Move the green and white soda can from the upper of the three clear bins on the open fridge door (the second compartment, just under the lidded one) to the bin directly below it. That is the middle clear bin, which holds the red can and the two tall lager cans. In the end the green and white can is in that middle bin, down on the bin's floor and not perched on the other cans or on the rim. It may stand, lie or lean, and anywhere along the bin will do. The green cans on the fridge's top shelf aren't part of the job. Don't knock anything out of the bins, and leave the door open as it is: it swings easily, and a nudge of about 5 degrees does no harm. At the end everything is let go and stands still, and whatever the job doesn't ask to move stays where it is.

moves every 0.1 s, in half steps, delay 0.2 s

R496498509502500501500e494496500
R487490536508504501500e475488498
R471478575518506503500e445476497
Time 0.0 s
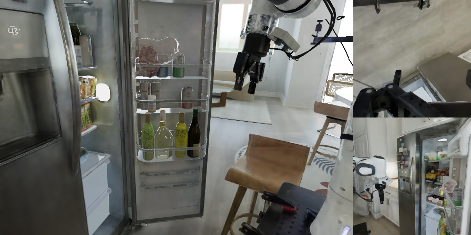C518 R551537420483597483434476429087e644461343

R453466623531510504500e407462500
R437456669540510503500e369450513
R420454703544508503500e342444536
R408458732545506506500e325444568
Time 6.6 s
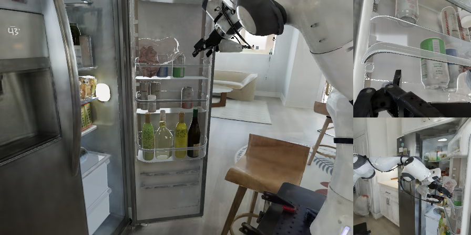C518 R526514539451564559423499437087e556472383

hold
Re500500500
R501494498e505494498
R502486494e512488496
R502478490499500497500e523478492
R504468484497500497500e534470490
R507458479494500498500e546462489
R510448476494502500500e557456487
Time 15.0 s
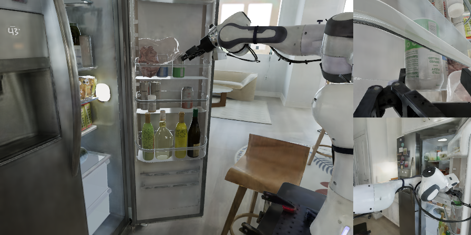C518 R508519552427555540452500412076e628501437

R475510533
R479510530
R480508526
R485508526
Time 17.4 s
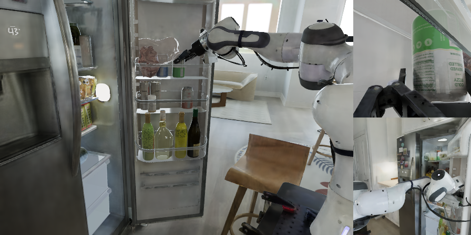C518 R499524561427556539453501412076e615507442

R500502496497500501460
R499502497497500501460
R501502498497500501460
R503500499497500501460
R526494506497516501460
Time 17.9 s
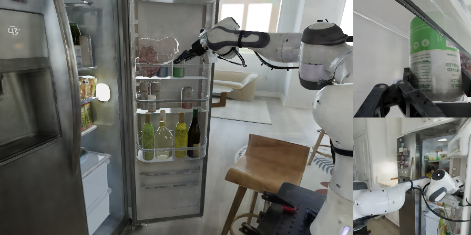C518 R499524560427556539454501411067e615507442

R548488514497532501460
R568482519500546500490
R577476519503554499490
R577464519504558500490
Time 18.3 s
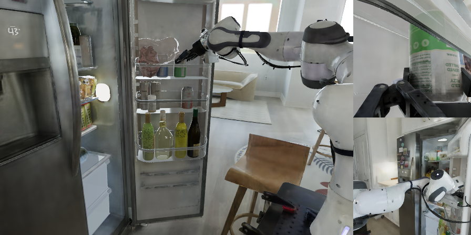C518 R502524562430557543447498415067e616505441

R574454515506558500490
R561436510510558502490
R548418505516556504490
R536402497521554507490
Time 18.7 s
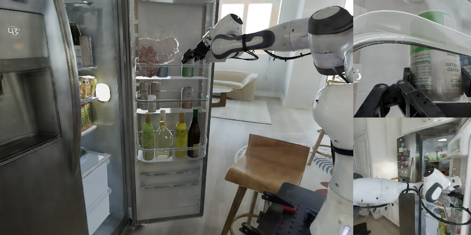C518 R513523566446558560425499434067e618494436

R531390493527552509490
R525384482532548511490
R521382470535544515490
R515390452538540518490
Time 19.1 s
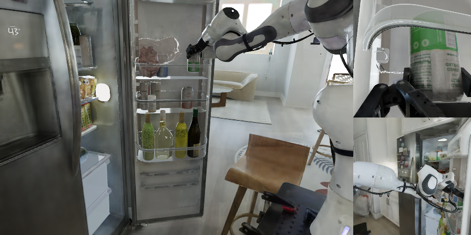C518 R521515567465553577409502458067e612480427

R511398437540536519490
R509418421539534521490
R507434410538536522490
R501454403536536523490
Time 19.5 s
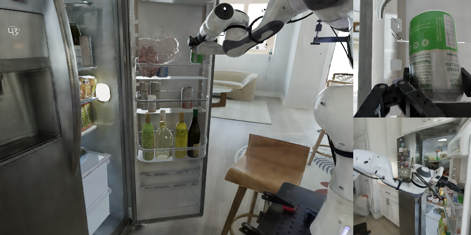C518 R526502563481536591402500480067e605469416

R496468399536538523490
R489484391535528521490
R480494386534516516490
R475500388534508512490
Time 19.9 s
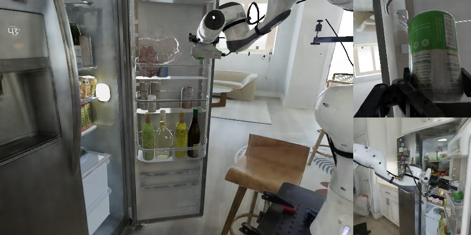C518 R529497552498519598400491500067e601460403

R471512393533502509490
R464524399534498507490
R456534402533496505490
R456524423527494503490
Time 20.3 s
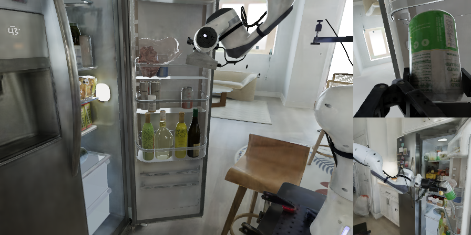C518 R529500539505504600402483506067e598456393

R449532435525494502490
R442538446527494503490
R435552449531492504490
R434548462524492506490
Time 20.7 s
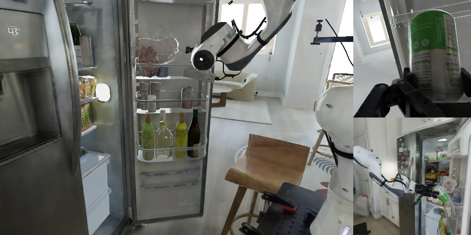C518 R527507528507491599402481505067e596455391

R425560471521492507490
R423564481521492507490
R418572483526494506490
R426564486519494506490e481568609
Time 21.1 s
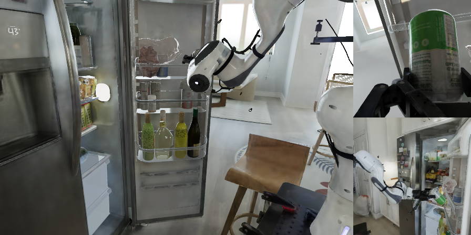C518 R524515523506480598402479502067e594458397

R423572492519494506490e475584617
R421574498521496507490
R419572503523496507490
R422562505518498508490
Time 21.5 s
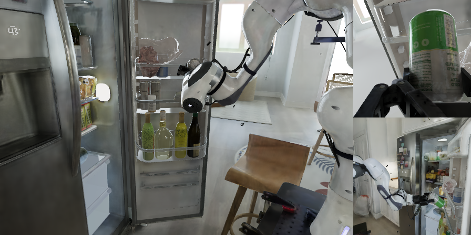C518 R518525520505469595402478498067e592466410

R426560511516498509490
R431548515514498508490
R436538514513498505490
R440532514513500505490
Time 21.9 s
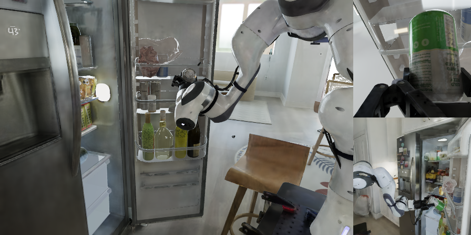C518 R513535520505462592403476495067e587477421

R444526509511500505490
R448520506511498505490
R448518505509498504490
R451514503509498504490e460542512
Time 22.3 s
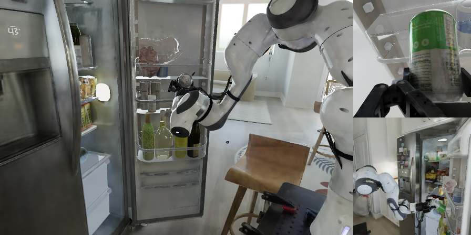C518 R509541522506458591403475494067e583484426

R454514502509498504490e459540509
R452514500509498504490
R456510497507498503490
R460506497506498502490
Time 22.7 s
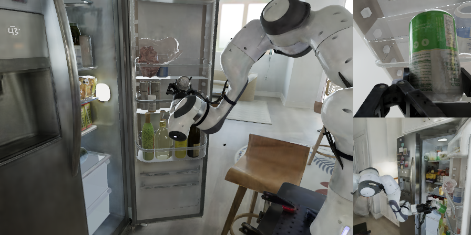C518 R507543523506456590403475494067e581488427

R463502495
R465498496
R466498494
R466498494
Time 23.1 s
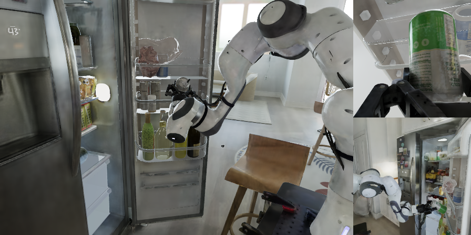C518 R507545524506455589404474494067e579490428

R470500494
R478502495
R489502500
hold
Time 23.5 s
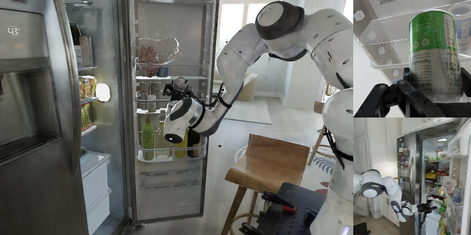C518 R503544523505454589404473492067e578491428

R503498503
R504496502
R503496499
hold
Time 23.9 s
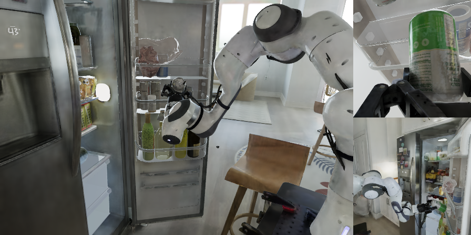C518 R502545523506453588404473492067e577493429

hold
hold
hold
hold
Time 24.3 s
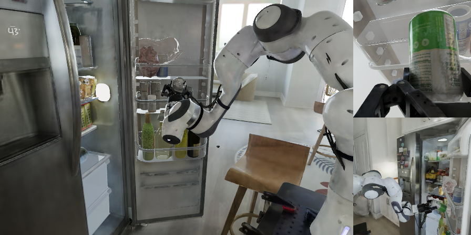C518 R502545523506453588404474492067e577492429

hold
hold
hold
hold
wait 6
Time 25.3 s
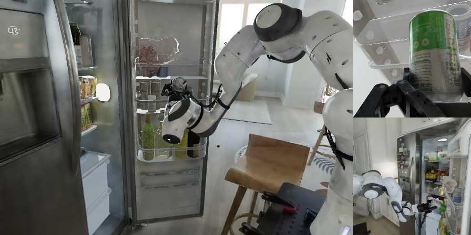C518 R502544523506453588404474492067e577492428

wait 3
R493506527
R489510554
R483514577
R478522595
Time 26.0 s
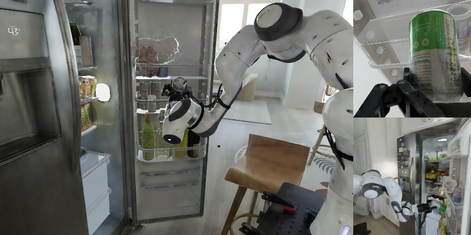C518 R502544523505453588404474492067e577492429

R476532600
R474542600497502501490
R471550596492502499490
R469556591488502497490
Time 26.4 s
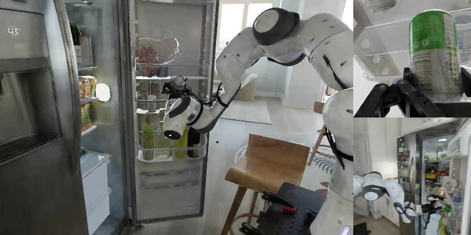C518 R501544534504454589404474491067e577495430

R468556587481502494490
R468554582475500492490
R473548571466498488490
R480544563460498488490
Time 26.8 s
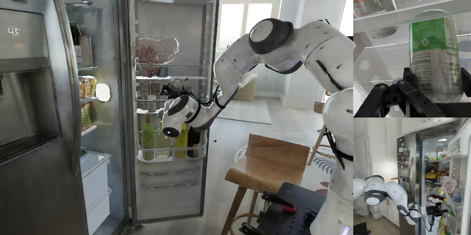C518 R499550545503460592403476493067e577501433

R487538551453500487490
R489530541452498486490
R490522530450496486490
R489520526450496486490
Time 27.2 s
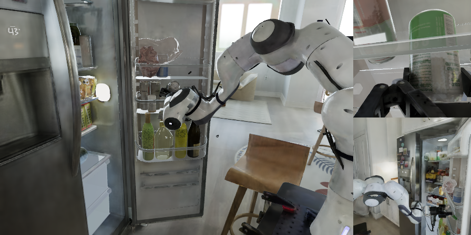C518 R496556553498478597402483494067e579501434

R490520524449494487490
R491524522451494488490
R491528522450494490490
R489534521450494490490
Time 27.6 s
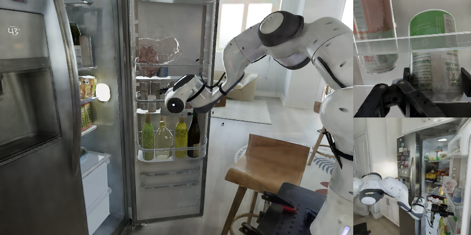C518 R495558556495502600401491495067e584496434

R486536522448492489490
R484536522449492492490
R483530519462494497490
R482532518466494499490
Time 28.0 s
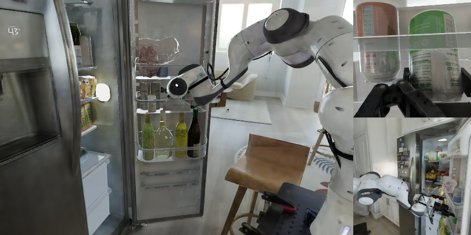C518 R496561558493526596400498493067e587495434

R480538518466494499490
R478540517465494501490
R478538517467494501490
R480536518471494503490
